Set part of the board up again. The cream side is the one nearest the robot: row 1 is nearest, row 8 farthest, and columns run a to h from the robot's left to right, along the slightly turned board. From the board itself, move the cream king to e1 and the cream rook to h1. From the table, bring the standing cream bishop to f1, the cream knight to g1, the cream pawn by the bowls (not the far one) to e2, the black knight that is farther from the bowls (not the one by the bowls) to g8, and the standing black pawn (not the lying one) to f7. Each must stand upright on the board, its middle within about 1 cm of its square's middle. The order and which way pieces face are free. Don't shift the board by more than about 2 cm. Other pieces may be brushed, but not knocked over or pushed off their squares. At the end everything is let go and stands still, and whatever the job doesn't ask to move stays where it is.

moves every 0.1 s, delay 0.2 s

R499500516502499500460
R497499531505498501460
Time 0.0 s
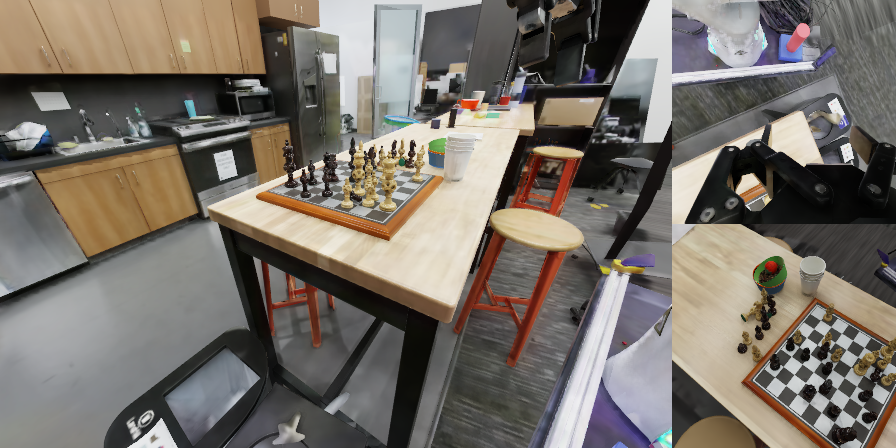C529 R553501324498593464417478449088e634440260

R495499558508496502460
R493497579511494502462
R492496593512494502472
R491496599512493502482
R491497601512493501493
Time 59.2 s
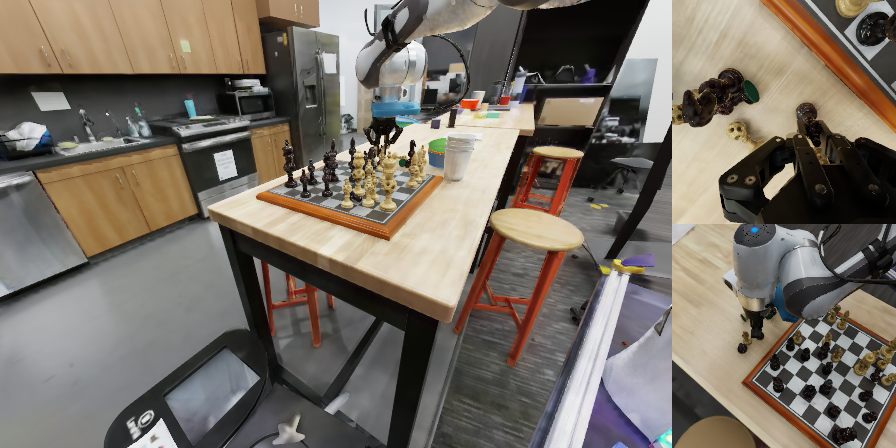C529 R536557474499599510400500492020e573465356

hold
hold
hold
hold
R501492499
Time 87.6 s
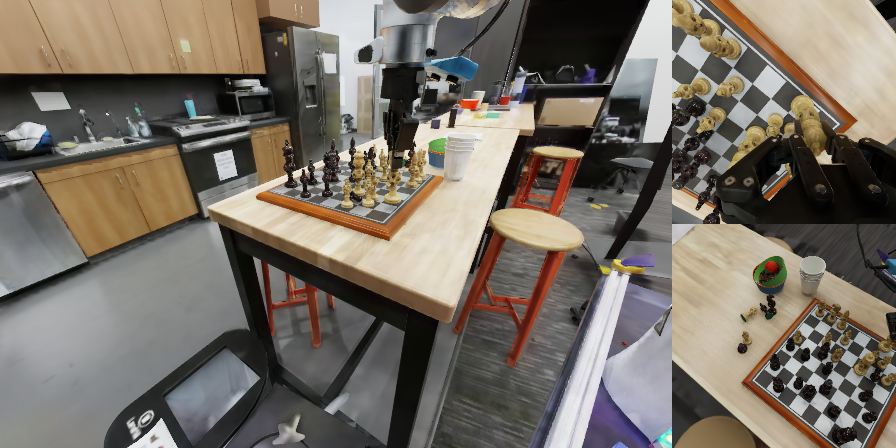C529 R528536379500600502511502401027e600426294

R528502550497488499490
R517511539496490499490
R510516532497493499490
R504517524497495499490
R500516521498496499490
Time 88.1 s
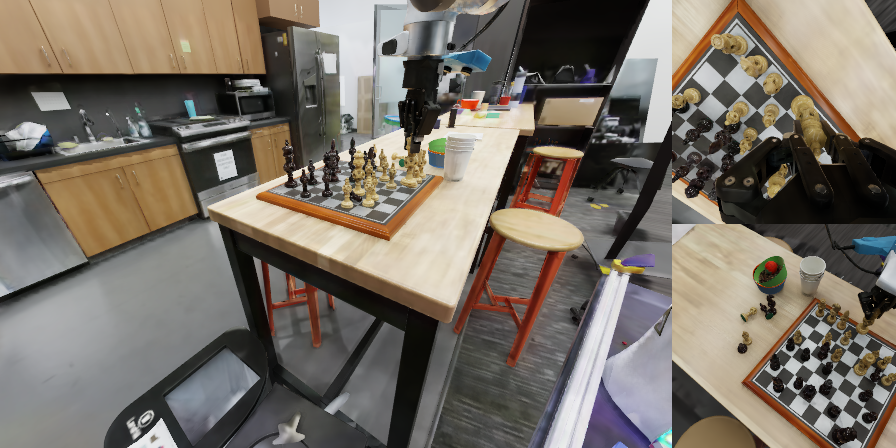C529 R540534395499600502522502402027e599426298

R499511517499497500490
R499507515
R500503513
R500501512
R500500512
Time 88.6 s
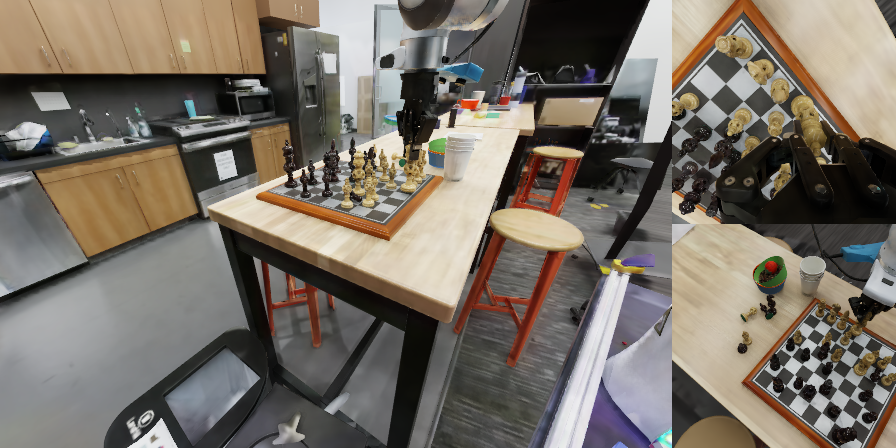C529 R540539398501600500523500403027e597426303

R500501512
R500501510
R500502507
R499502503
R498501500
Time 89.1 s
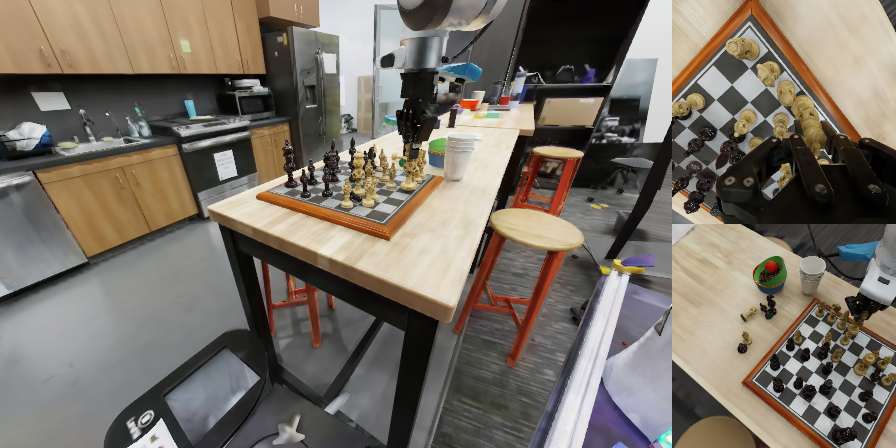C529 R541539400501600500525500403027e596427304

R498500499
R498499498
R498499498
R499499498
R499499498
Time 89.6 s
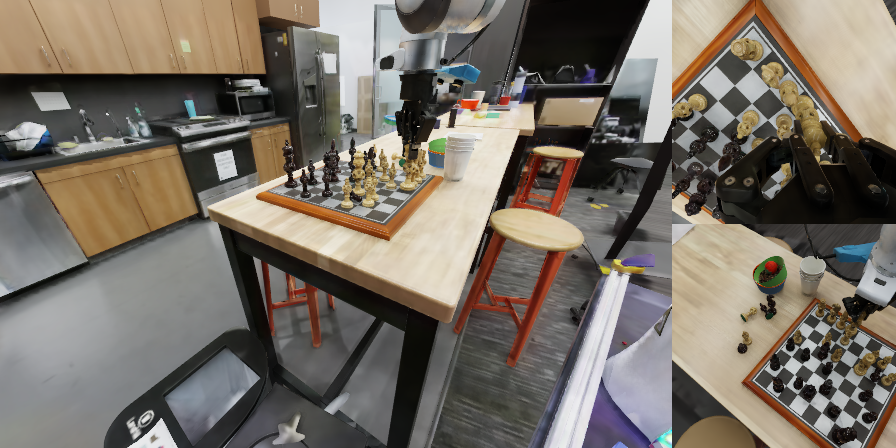C529 R541539401501600500525500403027e595427306

R499499498
R499499498
R499499498
R499499498
R500499498
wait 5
R499501499
R498503499
R498504499500500500514
R498504499500500500514
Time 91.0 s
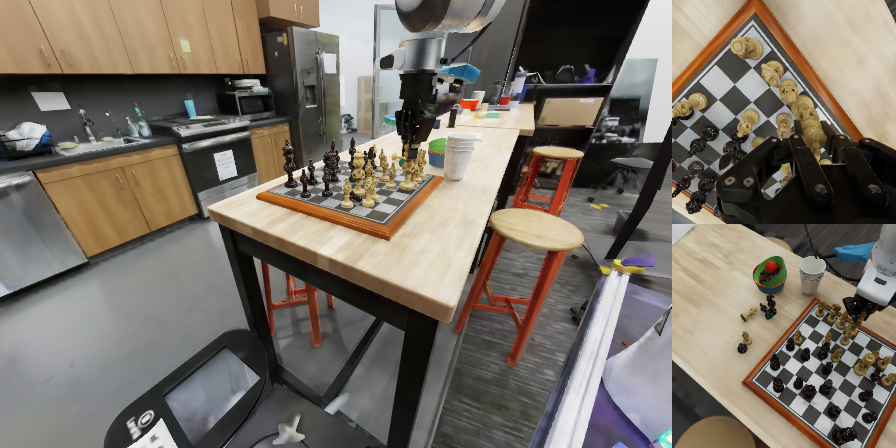C529 R540539401500600500525500403027e595427306

R499504499500500500514
R499504500500500500507
R499504500
R499504499
R499503499
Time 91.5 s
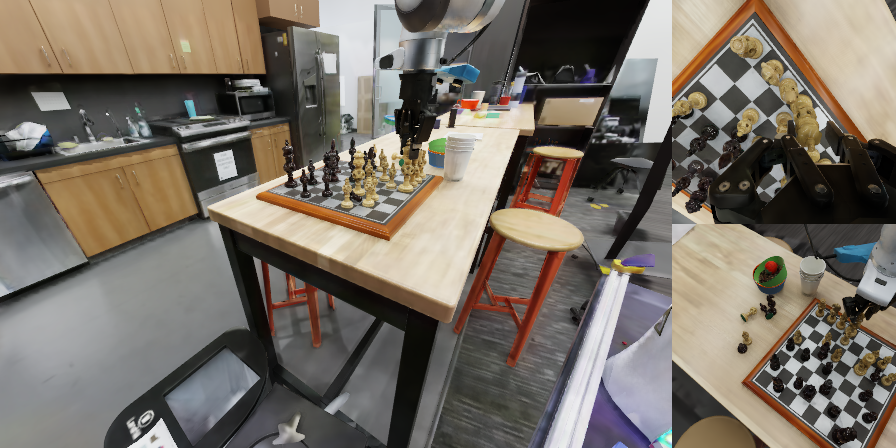C529 R540539401500600500525500403041e595427306

R499503500
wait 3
R500492501
R500483501
R500463501
R501444500
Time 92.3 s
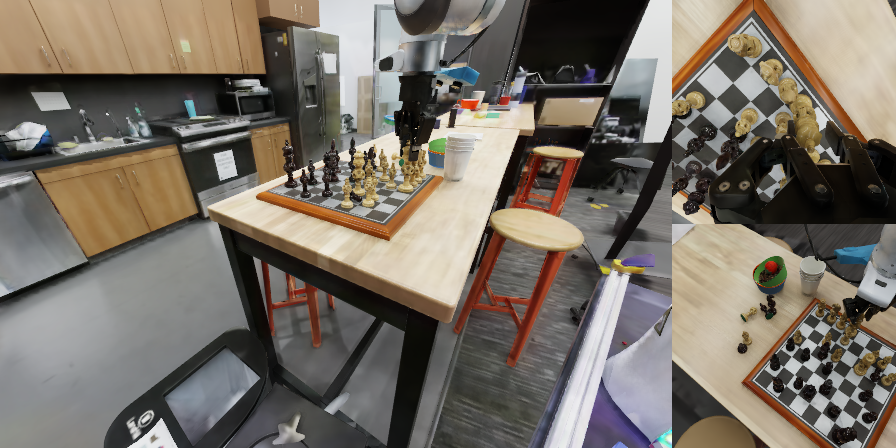C529 R540540401500600500526500403041e596427305

R503429496
R505421493
R508428490
R510437489
R510454489
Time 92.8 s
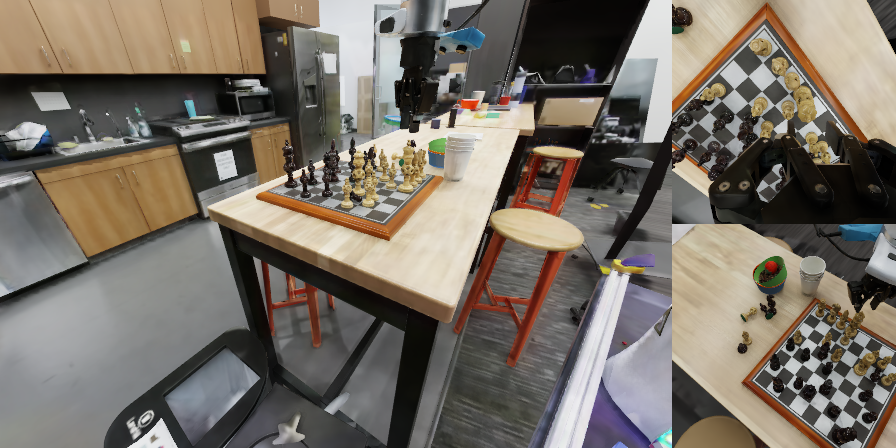C529 R539519402499600502526502403041e599426300

R509466491498501498500
R508480493498501498500
R507488494497501498500
R507492494497501498500
R507492495497501498500
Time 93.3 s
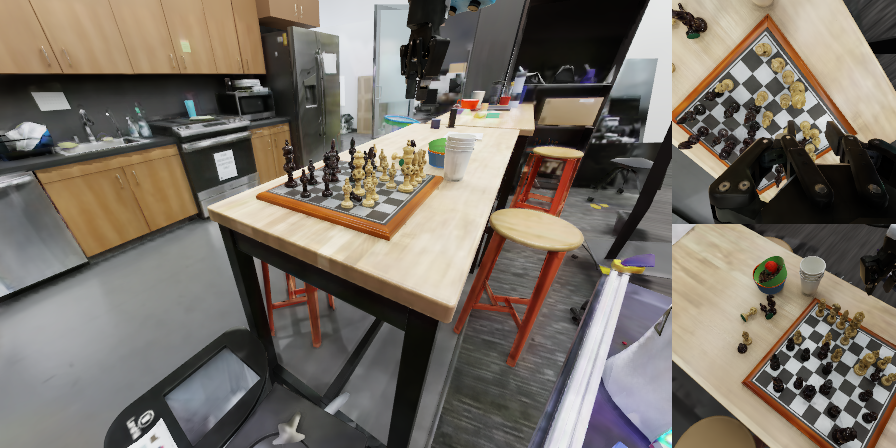C529 R540508400498600502526503403041e601426296

R506492495498501498500
R506492496498501498500
R505493497
R505495498
R504497499
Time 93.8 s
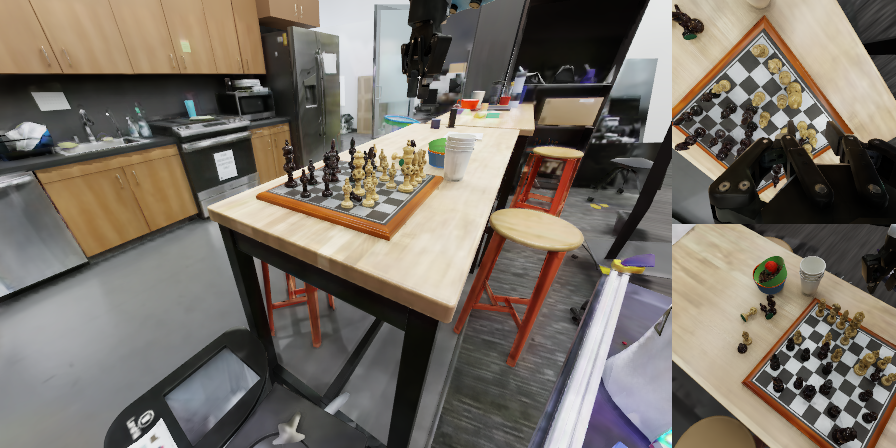C529 R541507399499600500526500403041e601426296

R502499500
hold
hold
hold
hold
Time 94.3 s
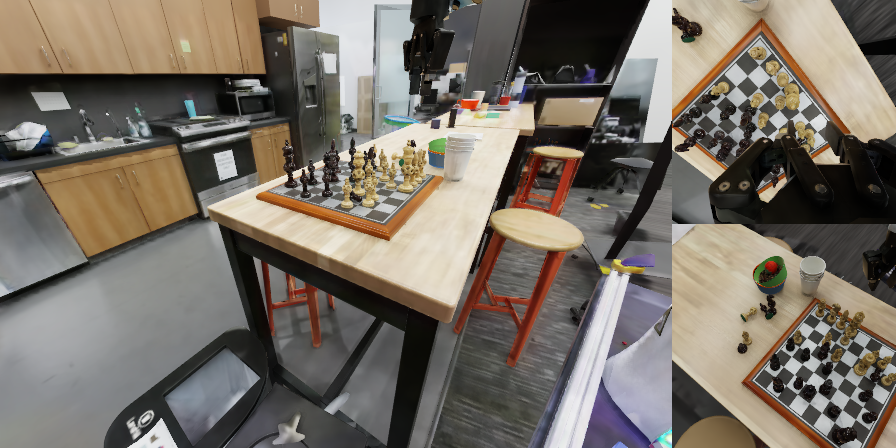C529 R541506399499600500525500403041e602426296

hold
hold
hold
hold
hold
hold
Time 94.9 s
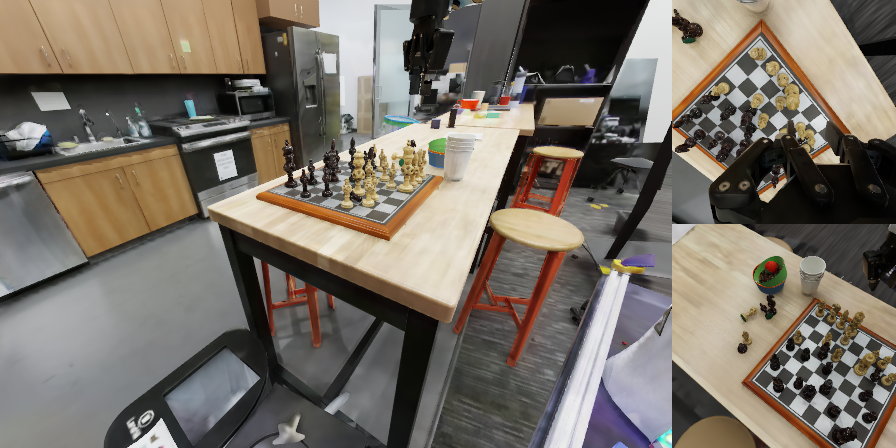C529 R541506399500600500525500403041e602426296

hold
hold
hold
hold
hold
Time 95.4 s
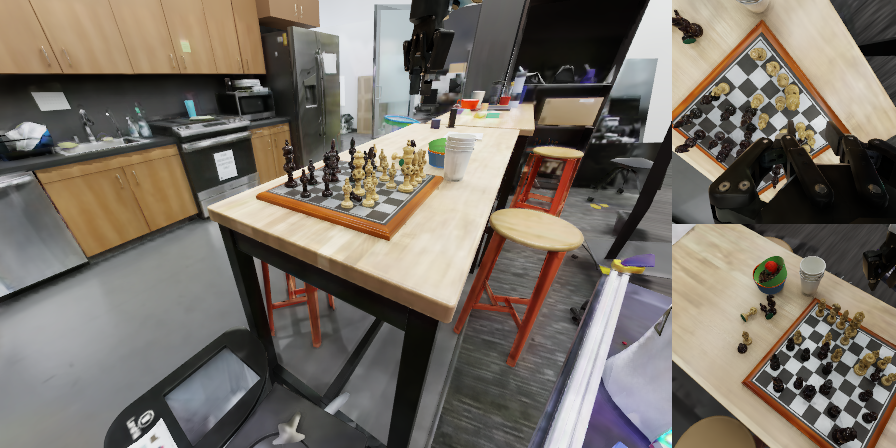C529 R542506399500600500525500403041e602426296

hold
hold
hold
hold
hold
